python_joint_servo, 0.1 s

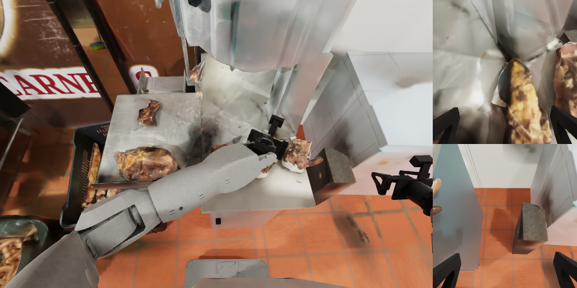R joints 31 -22 -27 112 -18 -39 22, 413 -500 233, 76 3 -65, 4 -100 0, 89. L joints 32 18 -68 -90 68 37 -45, 560 -132 192, 58 -30 -75, -46 -89 0, 88. Torso joints -37. Base. Head 0 61. Camera 160 59 890, 49 0 -87, 0 -100 0
right.servo_j([0.539, -0.392, -0.477, 1.951, -0.311, -0.679, 0.381])
right.gripper.move(0.089)
left.servo_j([0.561, 0.321, -1.183, -1.575, 1.187, 0.638, -0.777])
left.gripper.move(0.088)
torso.move(-0.037)
base.move(0.000, 0.000, 0.000)
head.move(0.000, 1.058)

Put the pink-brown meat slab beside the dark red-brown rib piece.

left.servo_j([0.566, 0.217, -1.205, -1.501, 1.192, 0.673, -0.800])
left.gripper.move(0.090)
